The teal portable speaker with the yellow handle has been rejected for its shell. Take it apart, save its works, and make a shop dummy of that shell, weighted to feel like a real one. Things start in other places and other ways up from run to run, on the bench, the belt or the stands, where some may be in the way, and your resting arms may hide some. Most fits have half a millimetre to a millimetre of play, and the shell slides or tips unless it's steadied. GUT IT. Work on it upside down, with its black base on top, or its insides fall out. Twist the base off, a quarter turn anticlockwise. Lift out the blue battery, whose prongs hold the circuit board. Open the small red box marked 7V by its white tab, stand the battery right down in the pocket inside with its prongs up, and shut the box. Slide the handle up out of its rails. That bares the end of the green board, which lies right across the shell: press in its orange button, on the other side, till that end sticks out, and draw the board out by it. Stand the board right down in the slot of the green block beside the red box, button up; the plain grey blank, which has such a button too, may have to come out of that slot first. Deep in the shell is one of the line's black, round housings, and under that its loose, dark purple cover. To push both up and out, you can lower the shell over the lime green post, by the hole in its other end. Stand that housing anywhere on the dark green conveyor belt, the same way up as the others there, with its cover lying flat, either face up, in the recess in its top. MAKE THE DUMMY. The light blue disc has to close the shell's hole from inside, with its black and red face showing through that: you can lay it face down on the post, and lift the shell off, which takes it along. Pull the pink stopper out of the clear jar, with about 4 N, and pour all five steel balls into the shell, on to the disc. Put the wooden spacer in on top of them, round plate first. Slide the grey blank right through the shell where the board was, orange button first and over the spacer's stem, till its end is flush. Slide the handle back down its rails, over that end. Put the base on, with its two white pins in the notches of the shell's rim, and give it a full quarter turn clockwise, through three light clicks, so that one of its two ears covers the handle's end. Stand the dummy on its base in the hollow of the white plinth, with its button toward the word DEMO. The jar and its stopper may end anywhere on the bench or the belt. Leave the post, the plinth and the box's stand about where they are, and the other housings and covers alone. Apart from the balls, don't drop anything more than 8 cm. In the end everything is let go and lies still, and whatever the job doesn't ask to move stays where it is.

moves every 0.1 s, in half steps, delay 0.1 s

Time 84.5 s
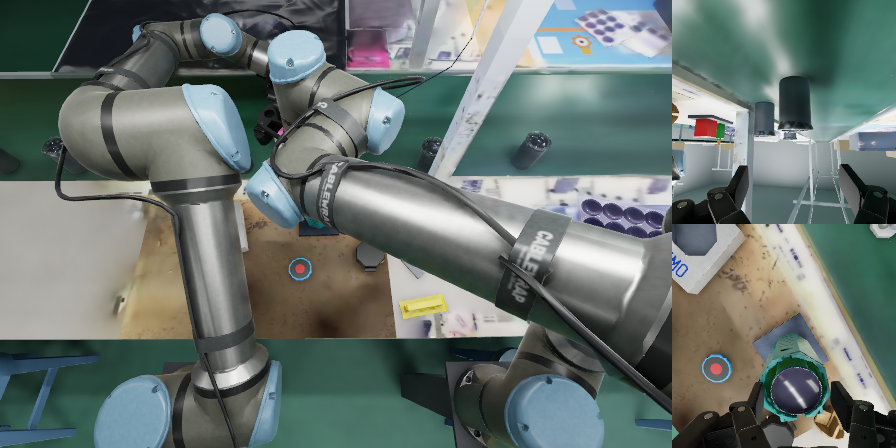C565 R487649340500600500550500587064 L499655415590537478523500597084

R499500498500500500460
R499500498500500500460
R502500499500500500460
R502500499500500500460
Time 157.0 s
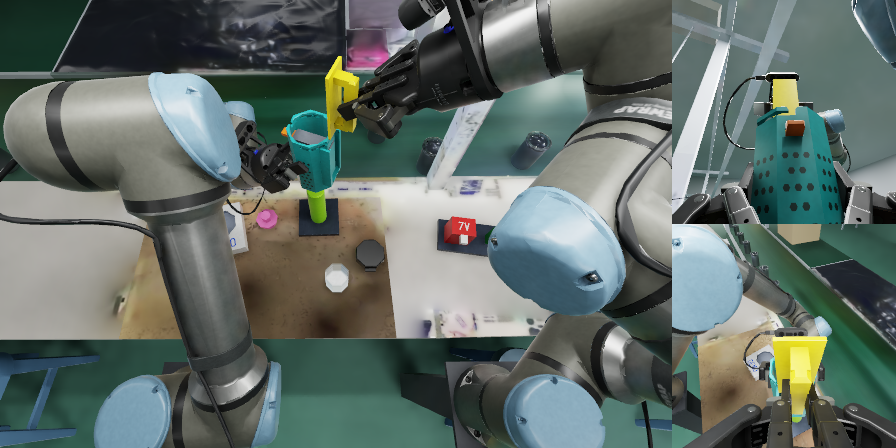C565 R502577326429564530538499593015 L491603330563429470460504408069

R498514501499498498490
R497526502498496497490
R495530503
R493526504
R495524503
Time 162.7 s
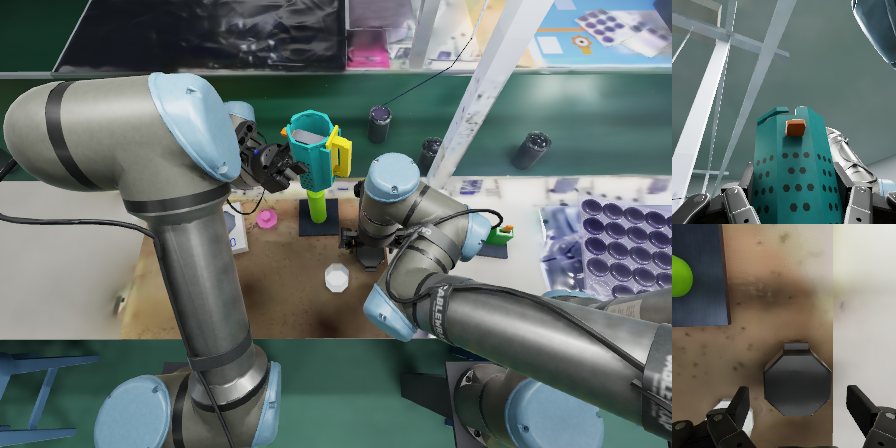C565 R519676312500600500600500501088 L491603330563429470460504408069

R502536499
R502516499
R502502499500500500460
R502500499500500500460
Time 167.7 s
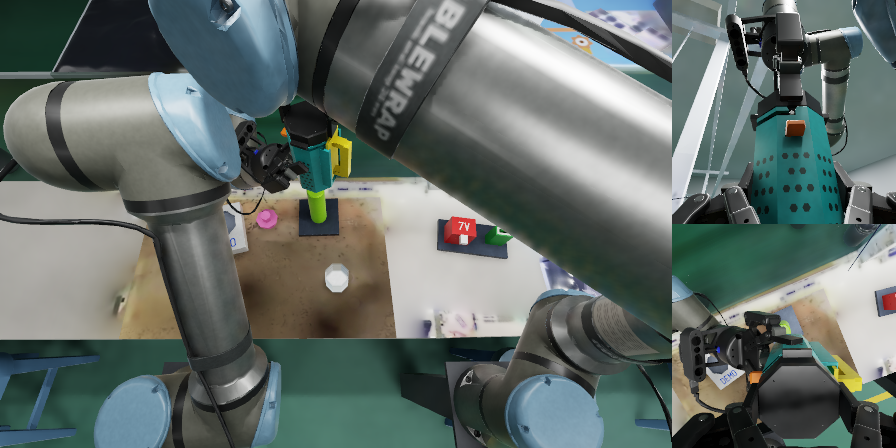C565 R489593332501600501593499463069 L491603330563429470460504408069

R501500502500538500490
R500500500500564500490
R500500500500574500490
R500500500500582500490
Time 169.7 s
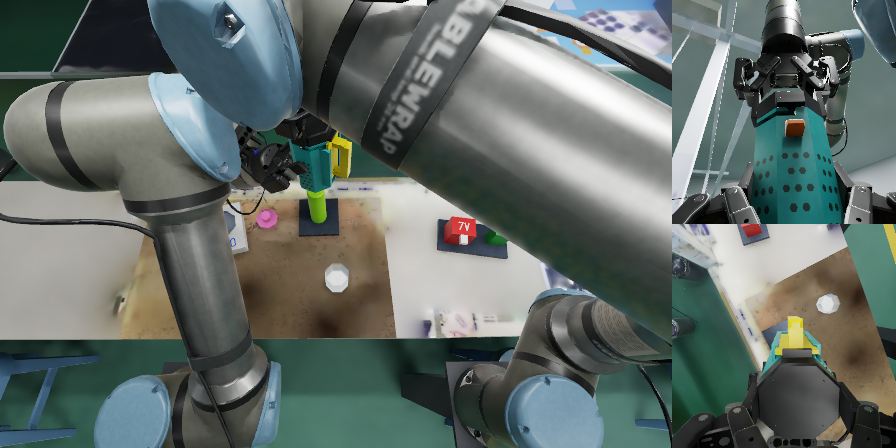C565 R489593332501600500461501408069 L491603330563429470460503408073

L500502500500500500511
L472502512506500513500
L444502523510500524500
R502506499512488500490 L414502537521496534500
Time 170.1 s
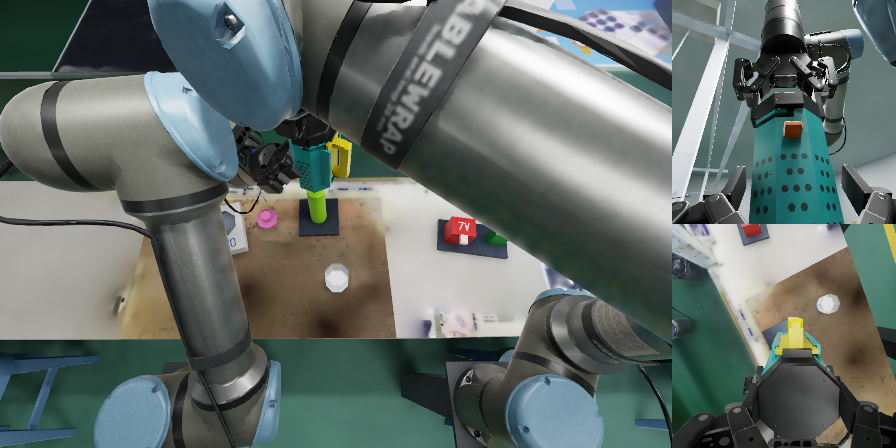C565 R490593332501600500461501408069 L490603331564430469460504409088

R503510498522474498490 L407504536527494533500
R506518494539456499490 L411508534550488523500
R505520492549448503490 L421510528565482514500
R506526491556440507490 L442510520583478498500
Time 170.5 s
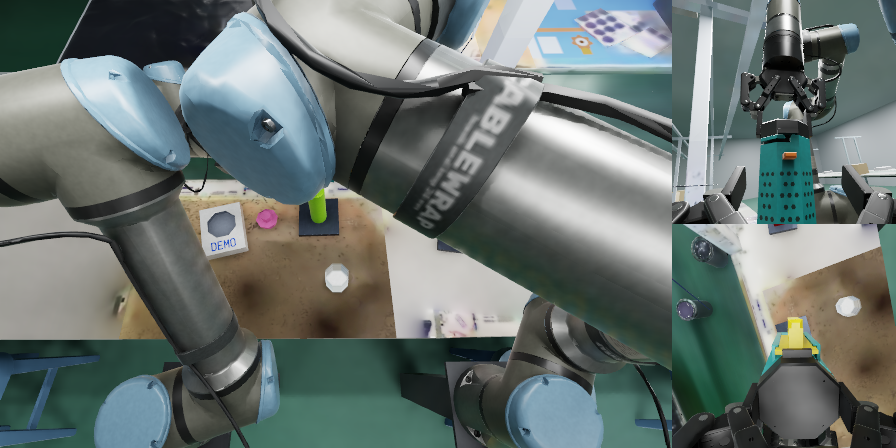C565 R490595331500599517478517404069 L472604338578453459463518409088

R505524492558440511490 L454510512586476491500
R505524492559440515490 L465512508589478485500
R504524491561442519490 L466512507591478484500
R504522491560442524490 L468512508590478482500
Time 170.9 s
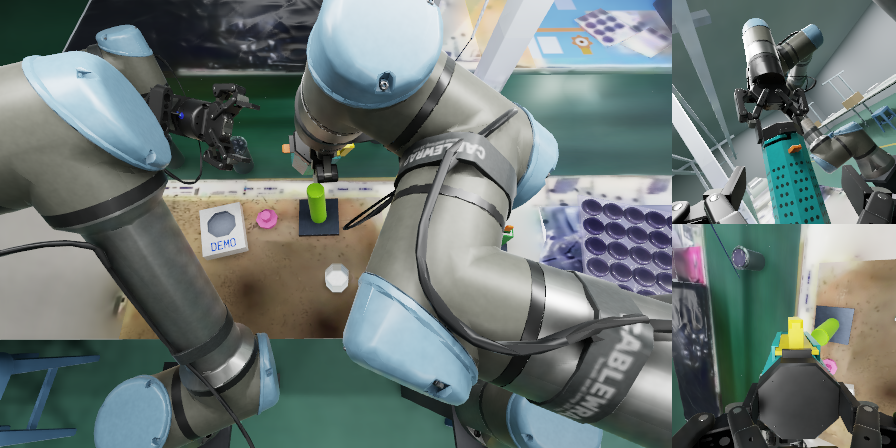C565 R491600330480585548511551415069 L464607340583474451478566428088

R504522491561444526490 L468512508590478482500
R504520491559446531490 L470512509587478484500
R504520488559448534490 L474510507582480484500
R501518490550454535490 L478508506564484489500
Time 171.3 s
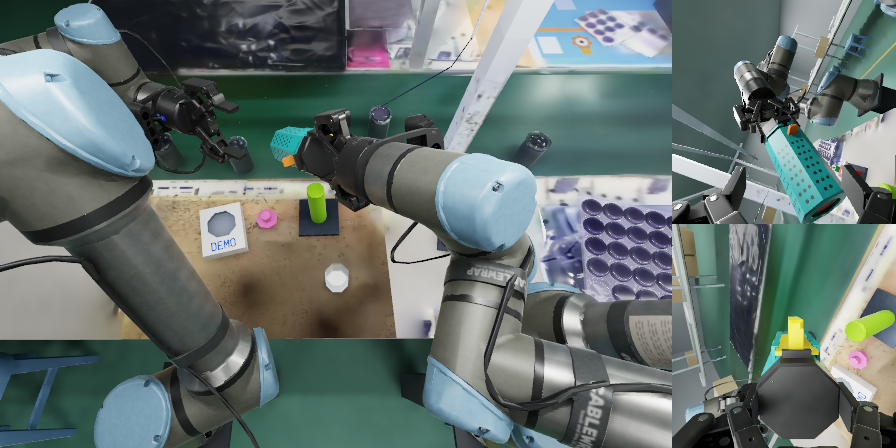C565 R492604328447556563523581447069 L459609341588492453494596474088

R504514491536466525490 L488504503534492493500
R503514493535468526490 L492504503523494495500
R503508493525476517490 L497502502512496497500
R506516494531470523490 L497500502511496498500
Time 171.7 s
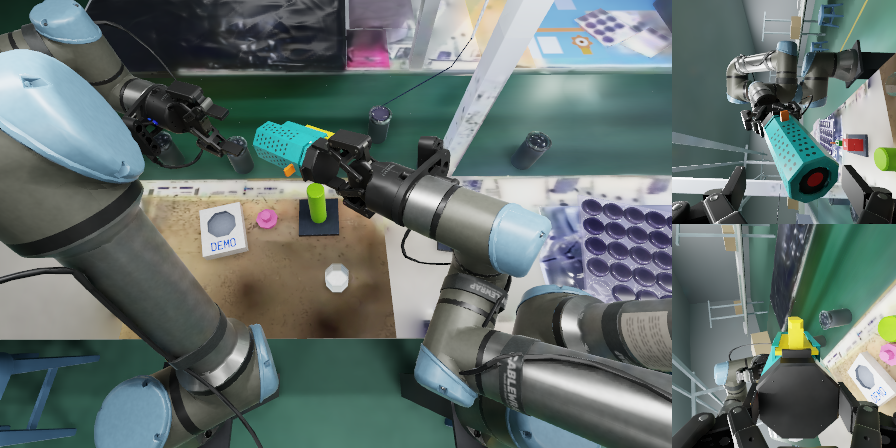C565 R492607327425530559517595474069 L456610342590499457500600498088

R504510491532466529490
R505516492532466529490
R502512492526474524490
R501504497515486512490
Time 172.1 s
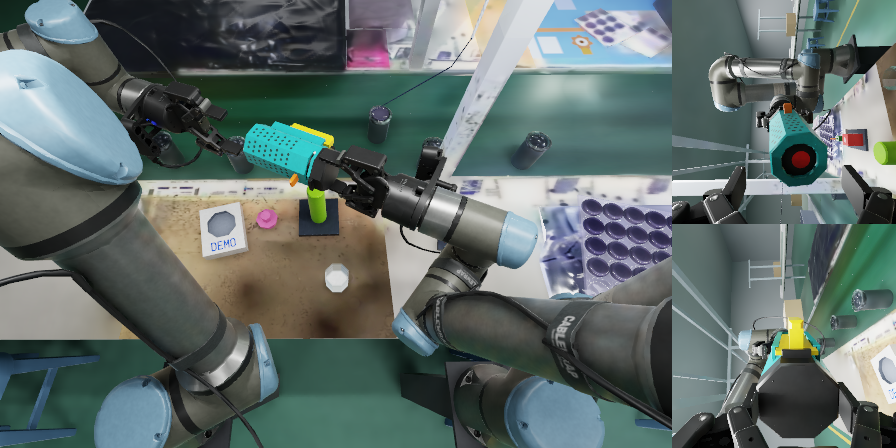C565 R493609325411505546503600495069 L456610342591500458500600500088

R500502500506494506490
hold
hold
hold
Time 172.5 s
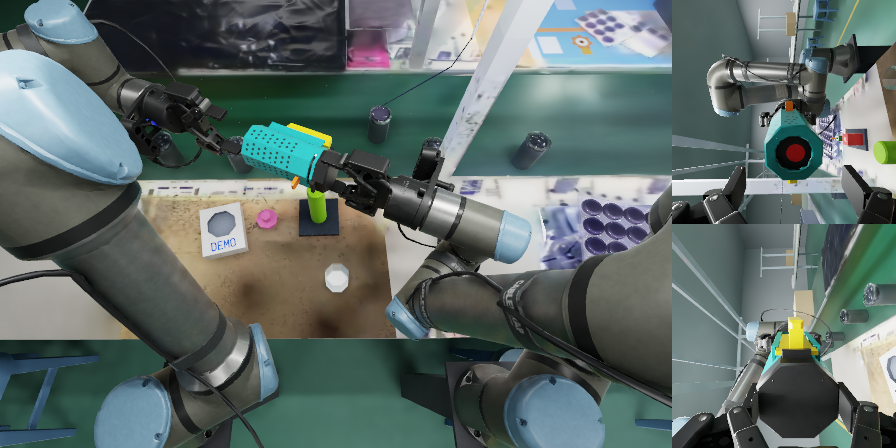C565 R493610325409500542500600499069 L456610342591500458500600500088

hold
L523504491497500499500
L542506481496500498500
L562504471
L565502472
L559500473
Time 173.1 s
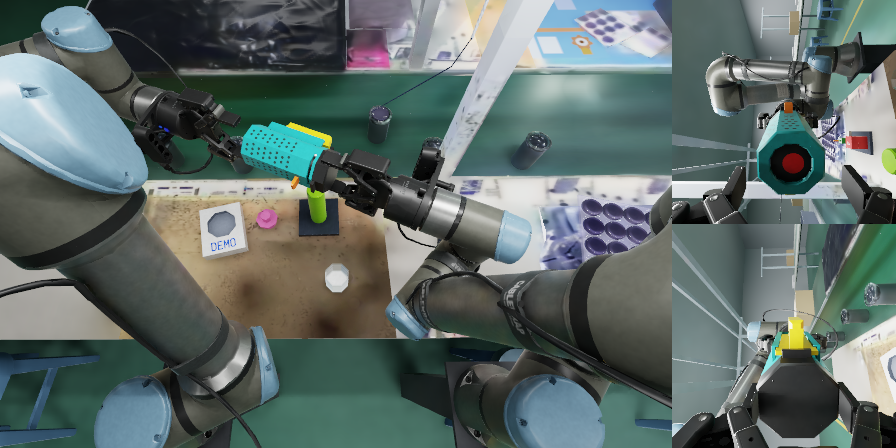C565 R493610325409500542500600499069 L463610339591498458501600499088

L550500478
L528498488
L513500494
L500500500497502499460
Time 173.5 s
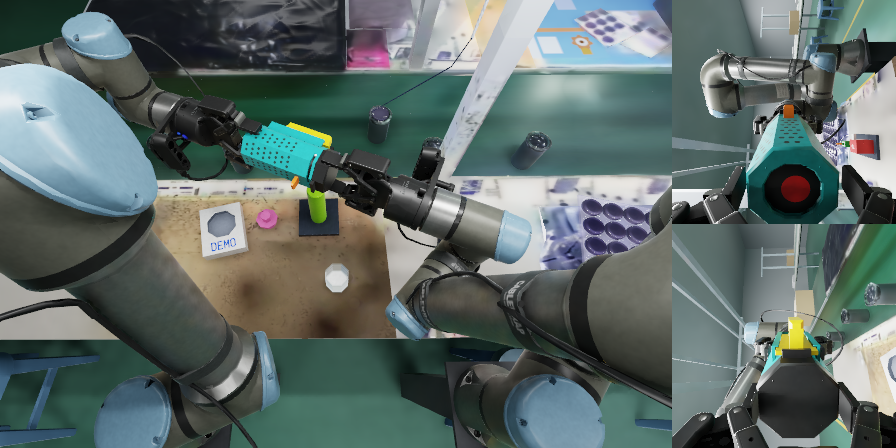C565 R493610325409500542499600499069 L471610335591498458501600499088

L500500500497502499460
L500500500498502501460
L502500499500500500460
L502500499500500500460
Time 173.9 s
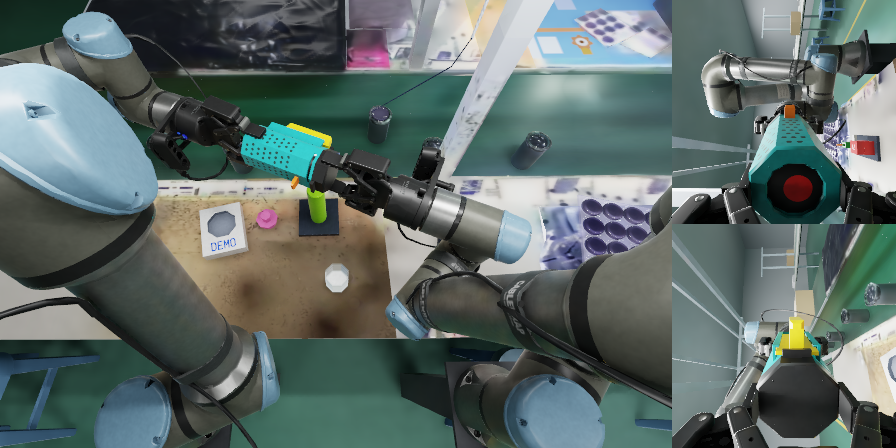C565 R493610325409500542499600499069 L471610335591498458501600498069

L502500499500500500460
hold
hold
hold
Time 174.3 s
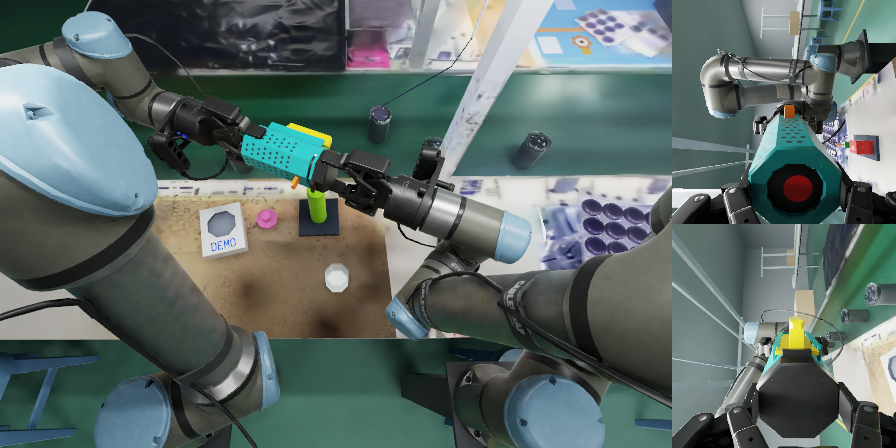C565 R493610325409500542499600499069 L471610335591498458501600498069

hold
R500500500500500500519
R502500499500500500519
R502500499500500500519
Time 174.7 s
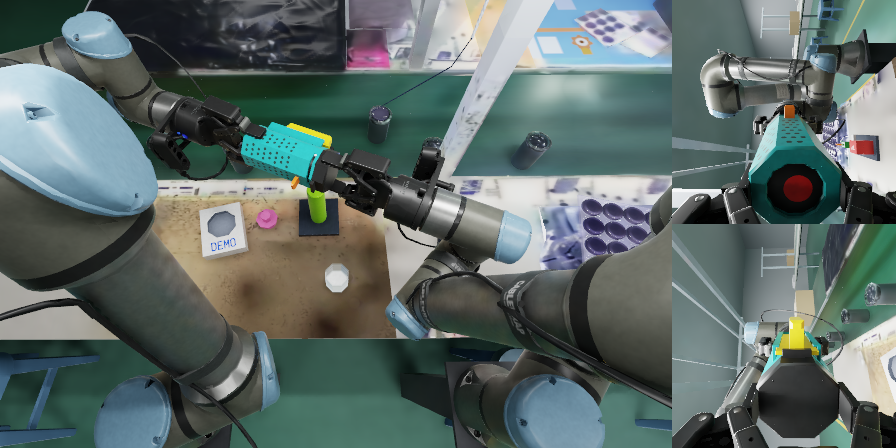C565 R493610325409500542499600499071 L471610335591499458501600498069

R500502500500500500514
R518504491
R537504484
R568502470 L482500509
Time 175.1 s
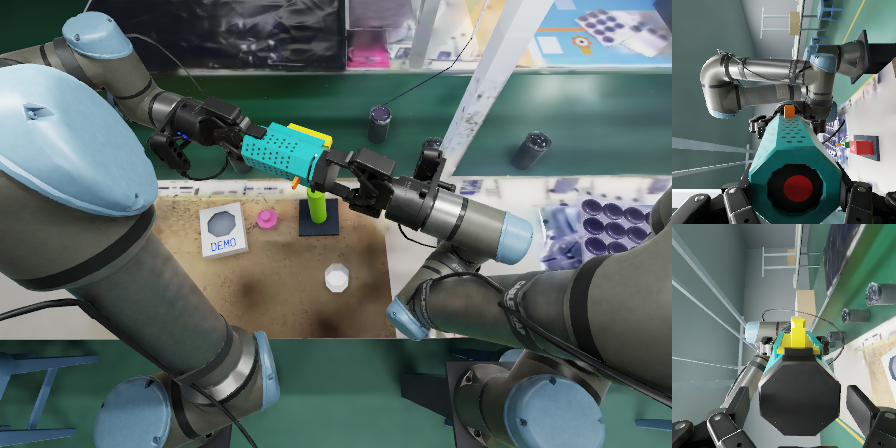C565 R494610324409499542499600499088 L471610335591498458501600498069

R585500462 L464500518
R580500462 L444508520504496510490
R564502470 L442516517504492518490
R534502486 L438532506510484543490
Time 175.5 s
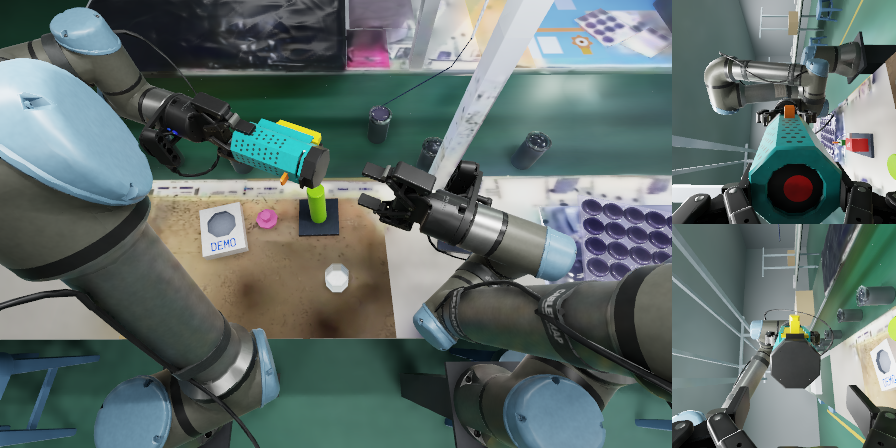C565 R508610318409499542499600499088 L465611338591502459498600499069

R516500495 L436540500512478558490
L434550492516472575490
L433552490515470578490
L433556487513468581490
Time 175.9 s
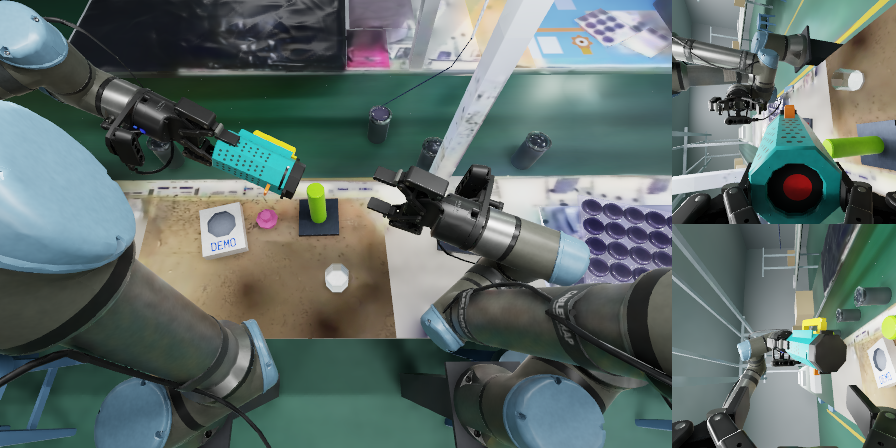C565 R511610317409499542499600499088 L453619338588539473461592504069

L433554487513470581490
L432554488508470582490
L432554488507470583490
L432556488501468582490
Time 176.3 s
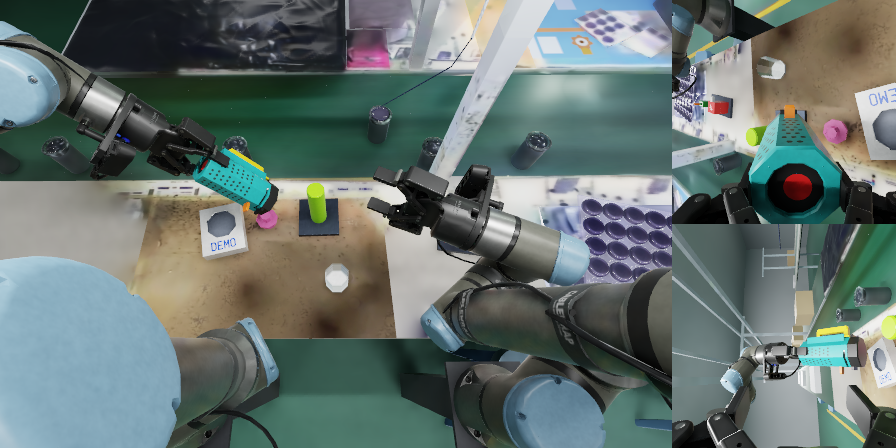C565 R511610317409500542499600499088 L441629335559580492419559498069

L433556487501470582490
L439556489500472573490
L446558489500476564490
L465554493499484540490
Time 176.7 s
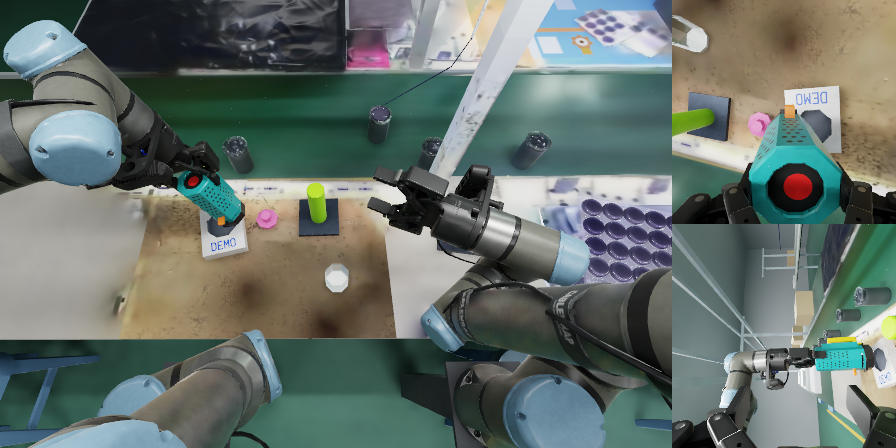C565 R511610317409500542499600499088 L429640333514599500403514481069

L479550497499492522490
L493530500501498506490
L497512502
hold
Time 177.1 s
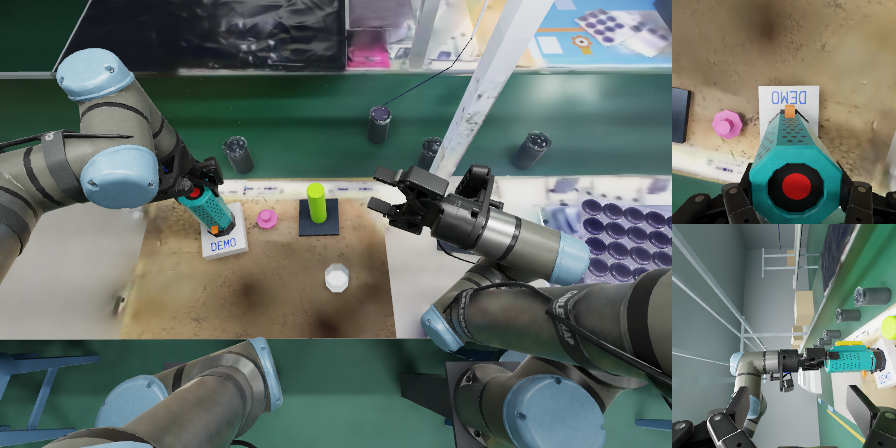C565 R511610317409500542499600499088 L426647332501600500403501475069

hold
hold
hold
hold
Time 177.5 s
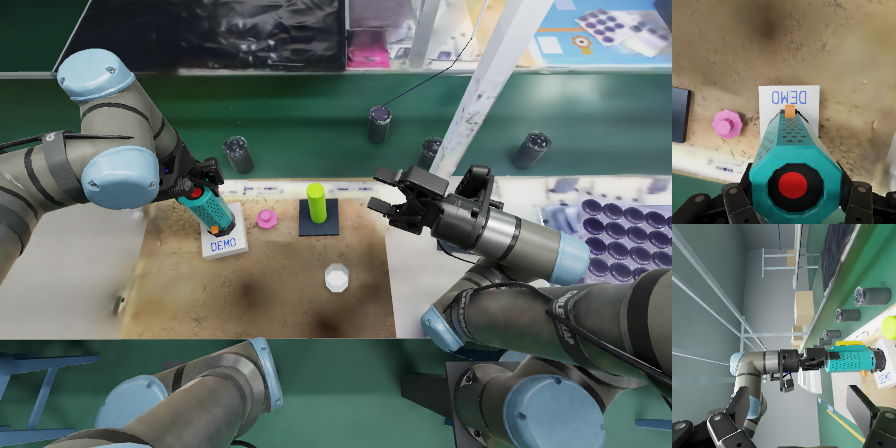C565 R511610317409500542499600499088 L426647332500600500403500475069

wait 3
L500510500
L500520500
L501528497
L501528497
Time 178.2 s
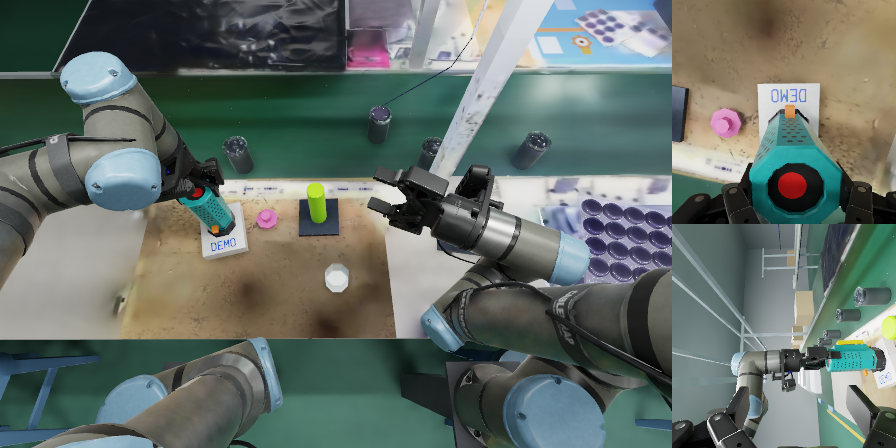C565 R511610317409500542499600499088 L425649333500600500403500475069

L501518497
L501510497
L502502499500500500519
L502502499500500500519
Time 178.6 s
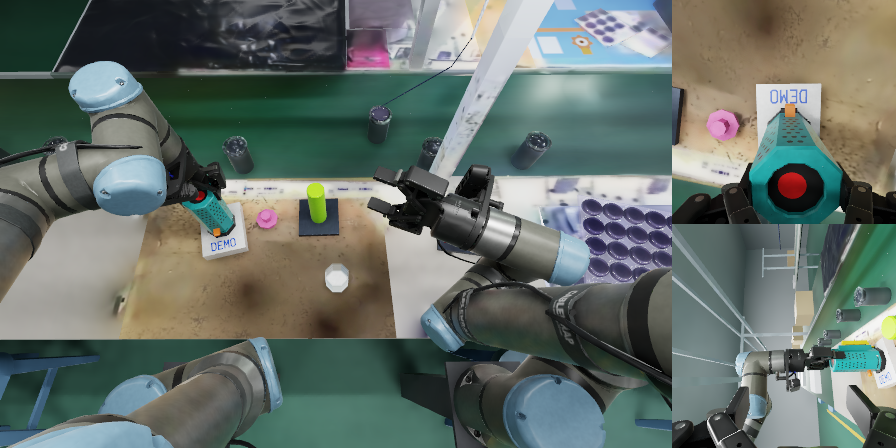C565 R511610317409500542499600499088 L425652332500600500403500475069

L502500499500500500519
L501502497500500500512
hold
hold
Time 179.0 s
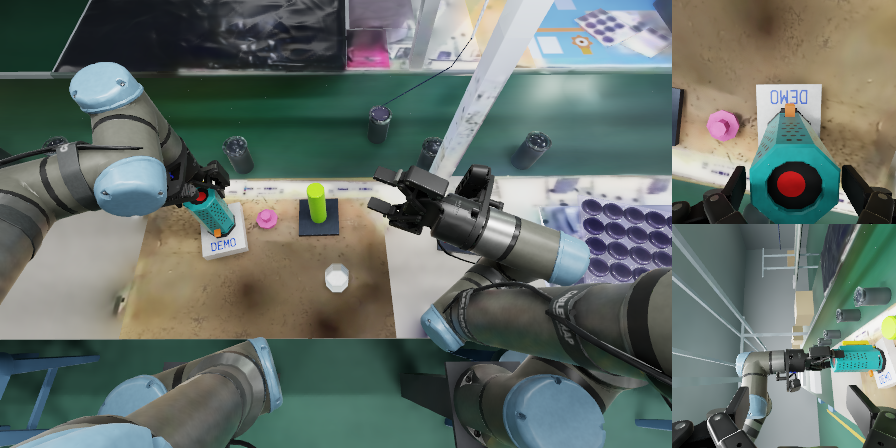C565 R511610317409500542499600499088 L426652332500600500403500475087

hold
hold
L500468500
L500436500
L499398503
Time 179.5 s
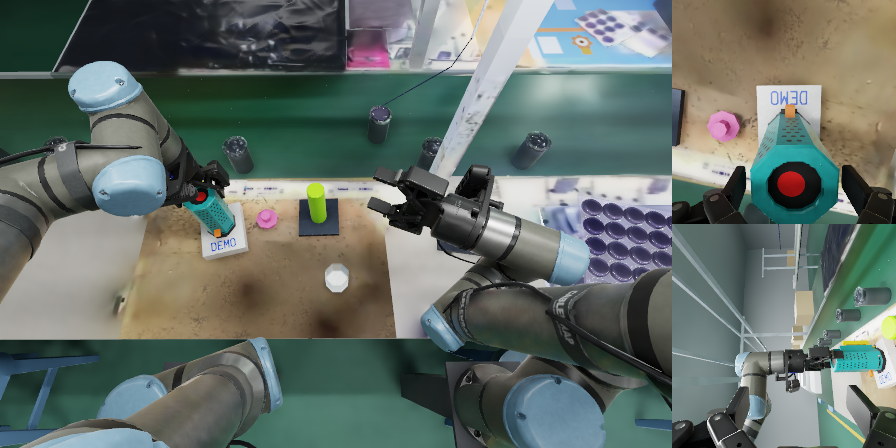C565 R511610317409500542499600499088 L426649332500600500403500475087

L498386501
L500398500
L500420500
L500460500
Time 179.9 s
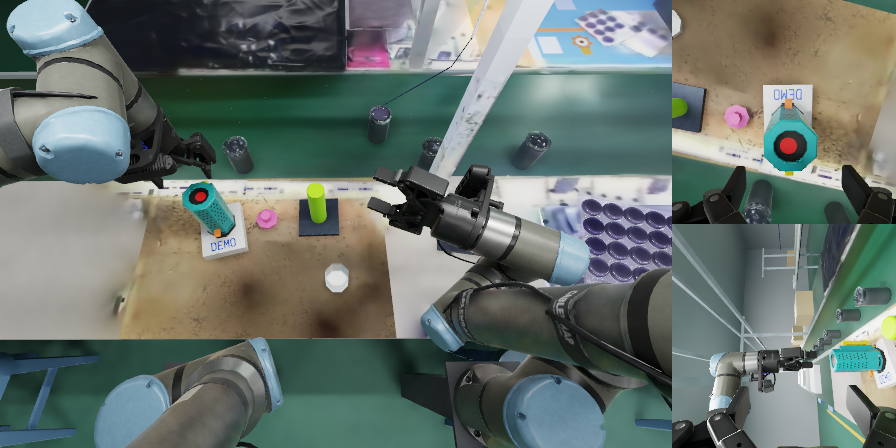C565 R511610317409500542499600499088 L426631332500600500403500475087

L500482500
hold
hold
hold
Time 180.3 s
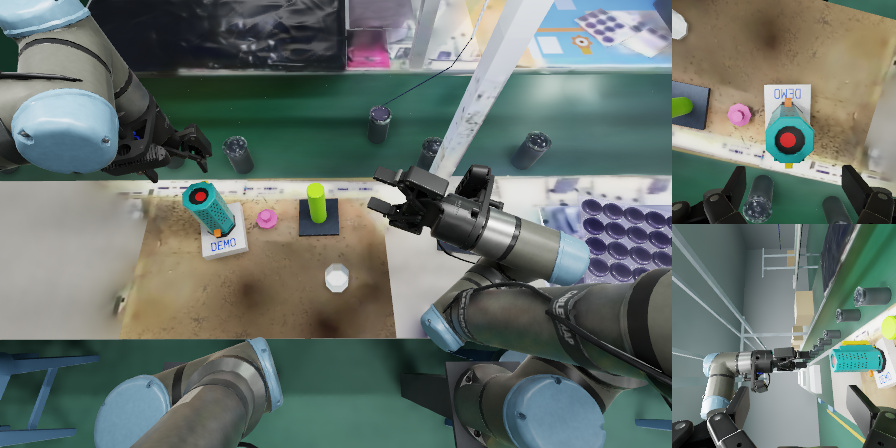C565 R511610317409500542499600499088 L426627332500600500403500475087

hold
hold
hold
hold
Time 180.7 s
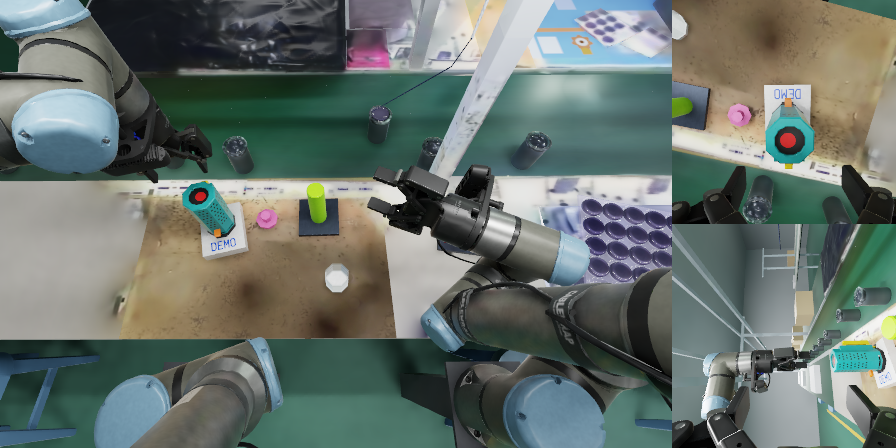C565 R511610317409500542499600499088 L426627332500600500403500475087

hold
hold
hold
hold
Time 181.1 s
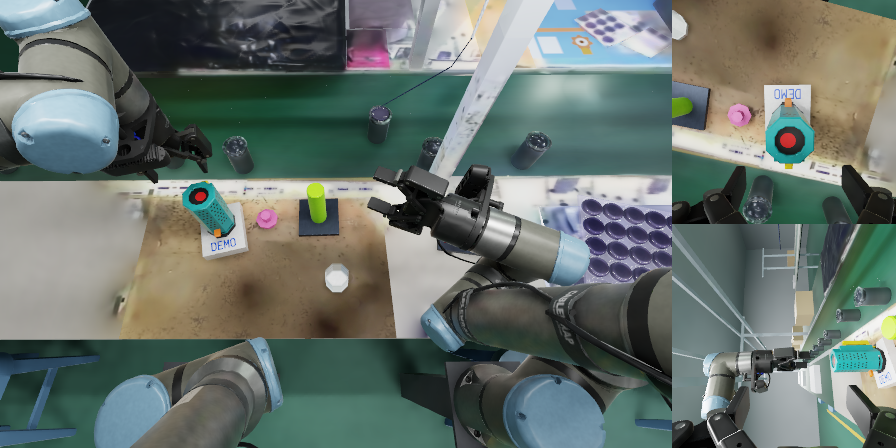C565 R511610317409500542499600499088 L426627332500600500403500475087

hold
hold
